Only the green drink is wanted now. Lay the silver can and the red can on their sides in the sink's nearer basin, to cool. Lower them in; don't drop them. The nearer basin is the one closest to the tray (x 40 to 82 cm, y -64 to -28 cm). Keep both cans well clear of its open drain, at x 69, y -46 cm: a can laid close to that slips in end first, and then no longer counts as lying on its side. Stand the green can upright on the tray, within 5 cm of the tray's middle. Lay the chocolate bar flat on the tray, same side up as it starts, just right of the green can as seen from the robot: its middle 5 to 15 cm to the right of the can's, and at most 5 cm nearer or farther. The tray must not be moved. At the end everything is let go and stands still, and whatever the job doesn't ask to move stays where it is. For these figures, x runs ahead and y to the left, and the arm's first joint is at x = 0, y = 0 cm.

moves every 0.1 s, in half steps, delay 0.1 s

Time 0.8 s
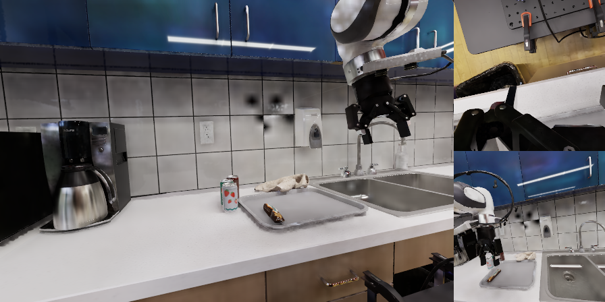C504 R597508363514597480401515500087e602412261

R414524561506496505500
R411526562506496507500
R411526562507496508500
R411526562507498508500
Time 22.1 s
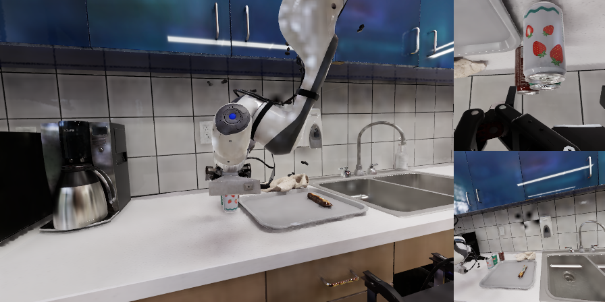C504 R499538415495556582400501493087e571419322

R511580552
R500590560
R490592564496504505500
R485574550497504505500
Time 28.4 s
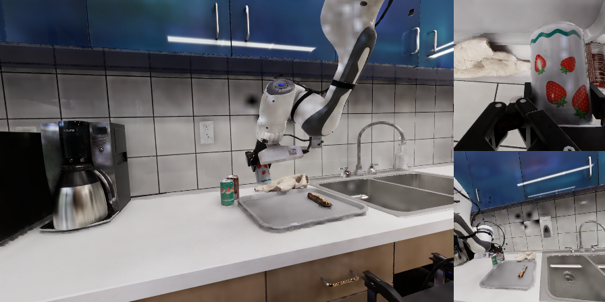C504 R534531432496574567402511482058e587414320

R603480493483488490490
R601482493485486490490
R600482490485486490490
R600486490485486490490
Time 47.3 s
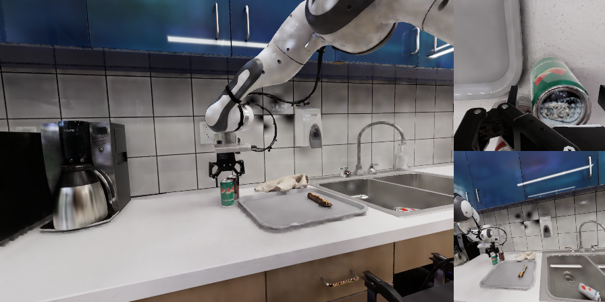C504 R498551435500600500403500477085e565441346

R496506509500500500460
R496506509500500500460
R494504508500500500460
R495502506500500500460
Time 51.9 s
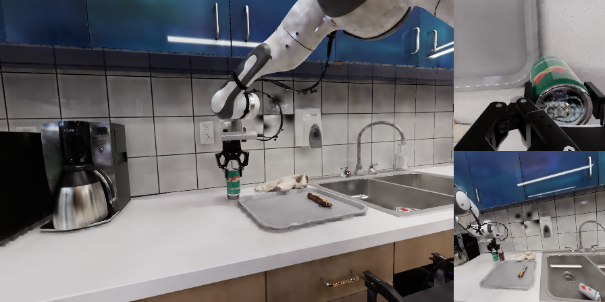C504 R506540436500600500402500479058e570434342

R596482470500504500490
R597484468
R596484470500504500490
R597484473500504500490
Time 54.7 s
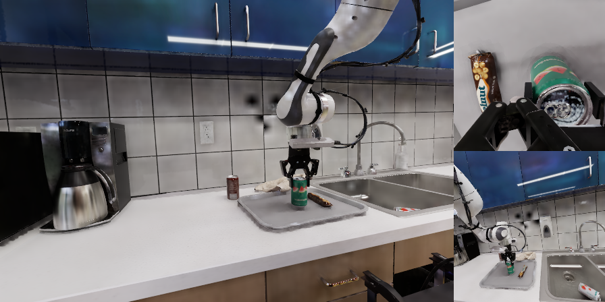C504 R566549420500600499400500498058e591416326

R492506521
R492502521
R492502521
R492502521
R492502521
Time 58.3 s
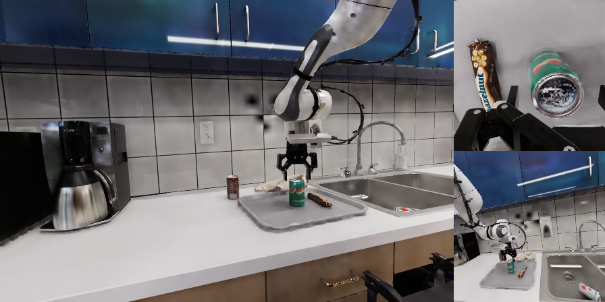C504 R565543424499600502400499498085e591415325

R464430505528510493500
R446446507530512492500
R434462513533512491500
R424476519537514493500
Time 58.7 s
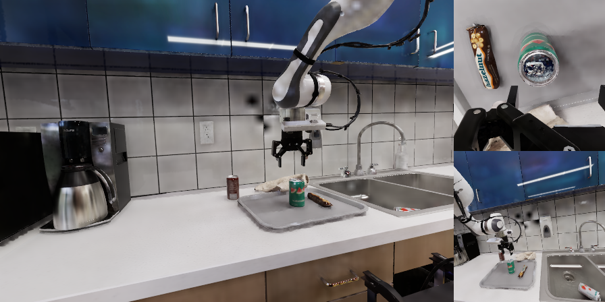C504 R559531426502599513400501501085e591412317

R418488523540514495500
R414498523542514496500
R410504522539514497500
R407512522536512499500
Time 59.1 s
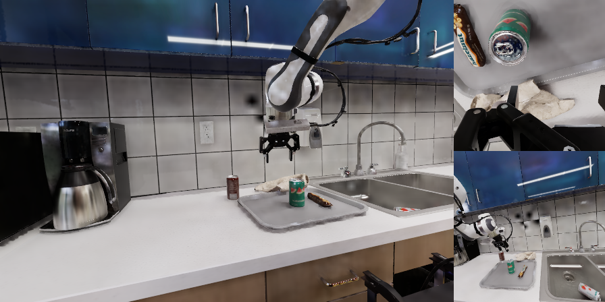C504 R547526429508594534401506509085e589411315

R404518525533510500500
R401526531530510501500
R400528539529508500500
R395532543526508501500
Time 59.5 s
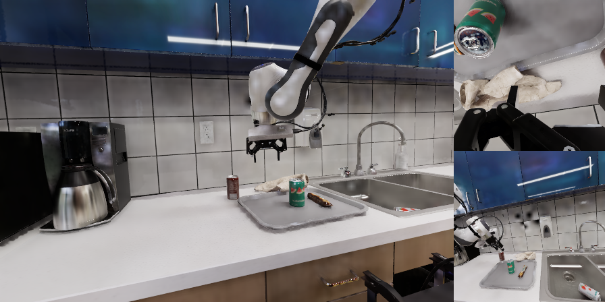C504 R536525430512588546401506514085e586412316

R394534545526508501500
R397538544524508500500
R398540542523508498500
R398542542524508496500
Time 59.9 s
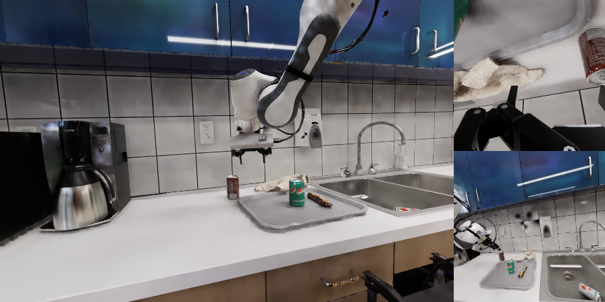C504 R523526434513582556402504518085e579415320

R400542543526508497500
R422538538521506499500
R431542538521506499500
R442540539521506499500
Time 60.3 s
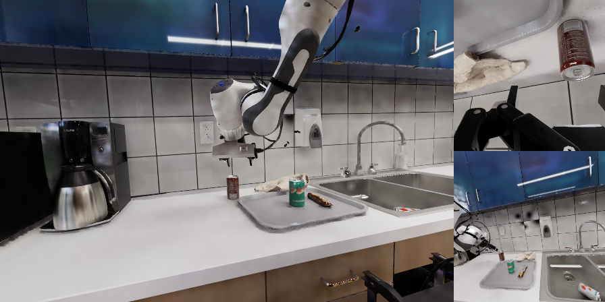C504 R512529437517575564402503522085e571420324

R445540536523506498500
R448540531521504499500
R456542528519504498500
R465544528519504498500
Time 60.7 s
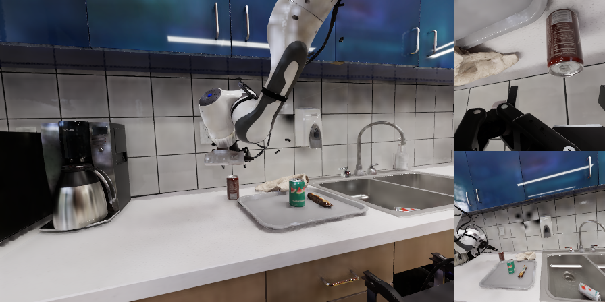C504 R506531441520569570403503525085e566424327

R472542527518504500500
R475544526518502500500
R476542522516502499500
R476542522516502499500
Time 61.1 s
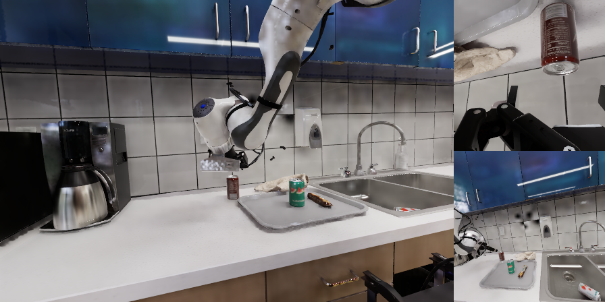C504 R505533443523563574404502528085e562427328

R476540517513500500500
R478536514511500501500
R480534510506498501500
R480530508
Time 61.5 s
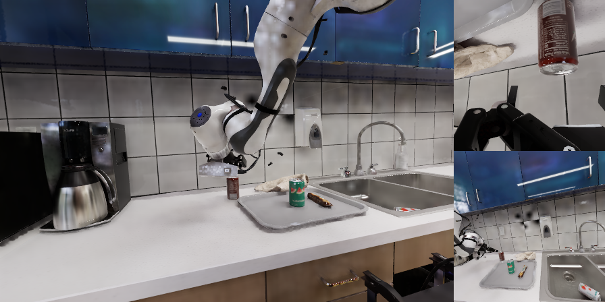C504 R504534445524559577404501530085e559429329

R483528508
R484530506
R486528502
R488522501
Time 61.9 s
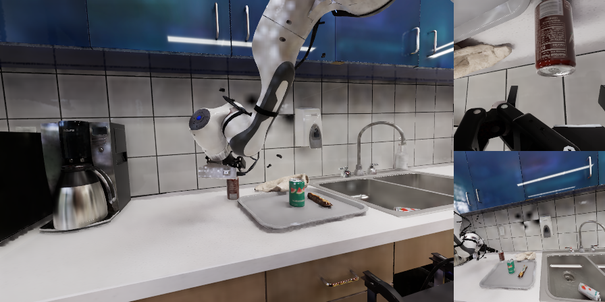C504 R503536446524558578404501529085e558431330

R492512503
R496502503
R499496502
R500496500
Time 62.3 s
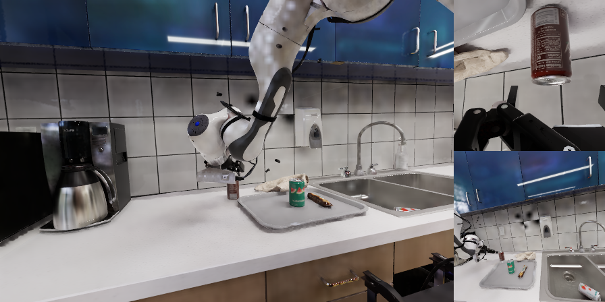C504 R501538446524557579404500529085e557433331

R501498498
R502498496
R502498496
R502500496
R502498496
R503498495
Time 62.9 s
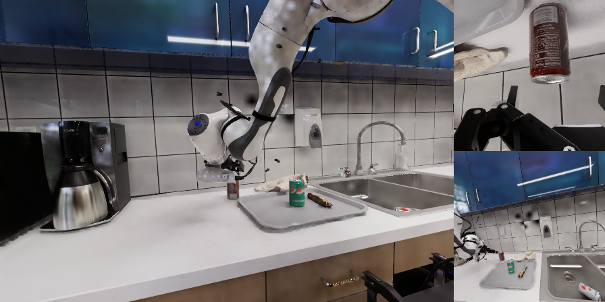C504 R501538446523557579404500529085e557432331

R504498495
R504498495
R504498495
R504498495
R504498495
R504500495
R504500497
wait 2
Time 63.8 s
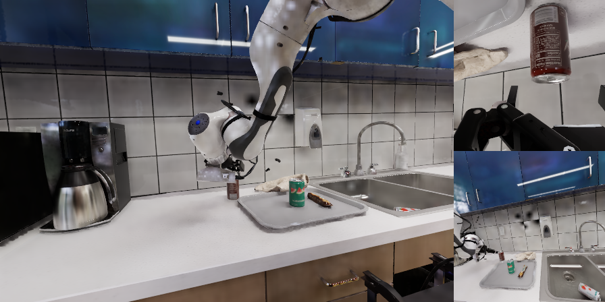C504 R501538446523557579404500528085e557432331

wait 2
R504514511
R506524520
R511542534
R509556546
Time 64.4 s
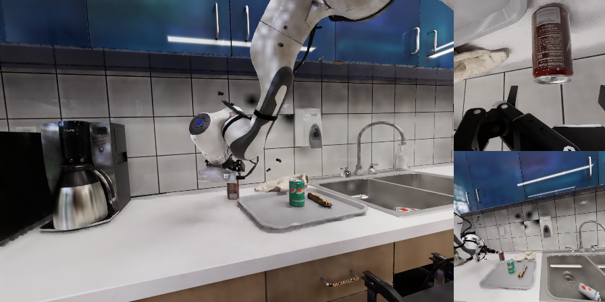C504 R502538446523558578404500529085e557432331

R507568554
R501572563
R496568564
R491566565
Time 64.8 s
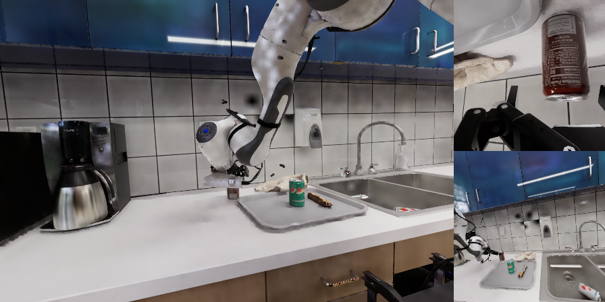C504 R506546451524559577404502528085e556436335

R487548551505502503500
R484532539505502503500
R480520528505500503500
R481512522505500503500
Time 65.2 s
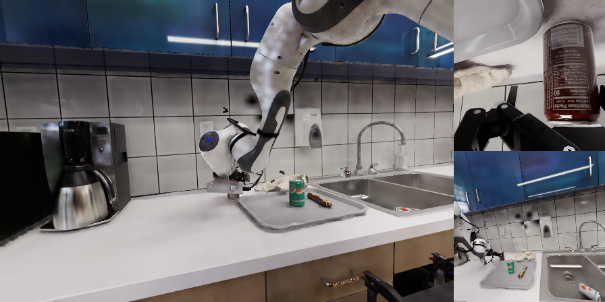C504 R507552455524559577404502528085e555441339

R482510520505500503500
R484510519
R486512515504502502460
R490510511504502502460
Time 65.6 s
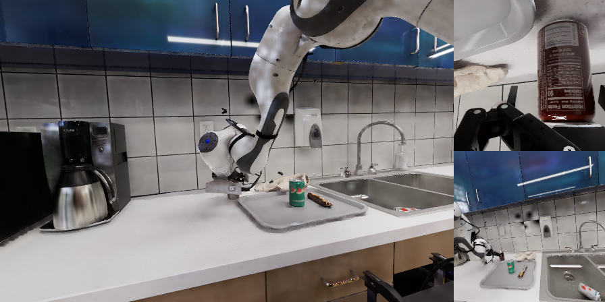C504 R506552457524558578404501528084e554442340

R495506506502500501460
R499500502502500501460
R502496501500500500460
R504494497500500500460
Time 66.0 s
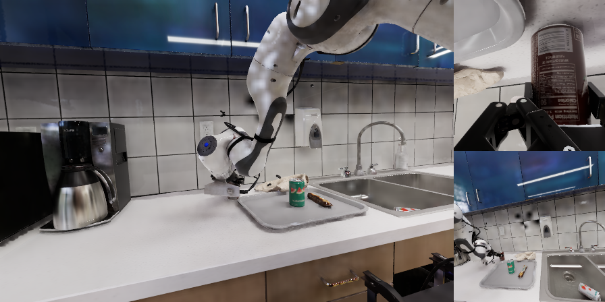C504 R505554458523557579404500528058e553445341

R504494497500500500460
R504494497500500500460
R504494497
R502494496
R502496496
R502496496
R502472496
R502448496
R502408496
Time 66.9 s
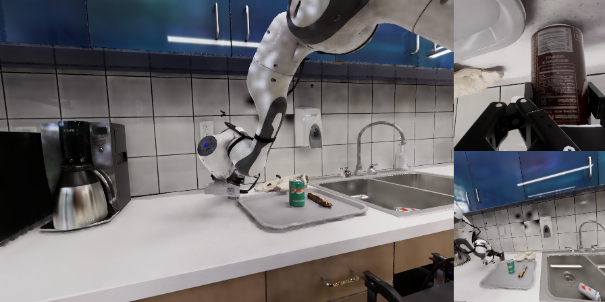C504 R505553459523557579404500528058e553444340

R503376493
R508400488
R514434485494502495490
R518474480494502495490
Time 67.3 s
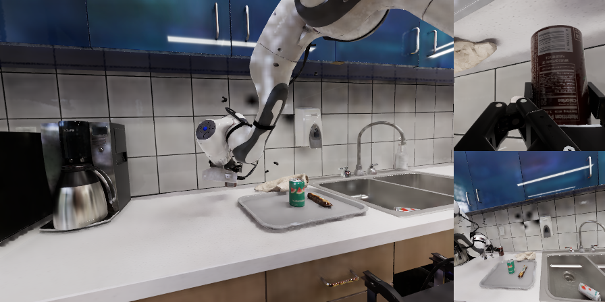C504 R503538460521556580404497528058e556439338

R518500480493502492490
R517506484493502492490
R513502486494502493490
R510496489495502496490
